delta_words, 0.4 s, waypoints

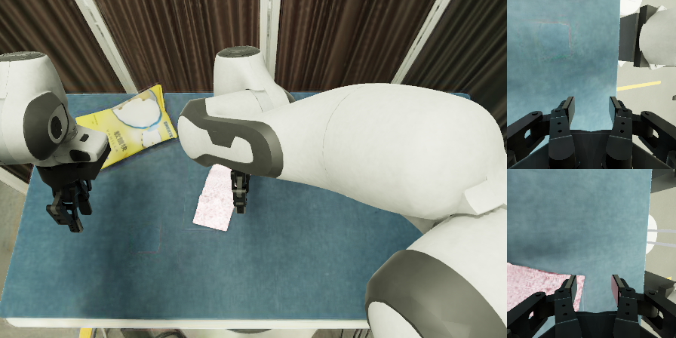R -32 773 260, -2 89 -45, -1 -45 -89, 42. L -352 732 209, -1 87 -50, -1 -50 -87, 42. Camera 901, -1 92 39, 100 1 0

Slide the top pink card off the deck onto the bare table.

R left 54 down 40 away 14 tipnear 3 close 1 L right 0 open 1
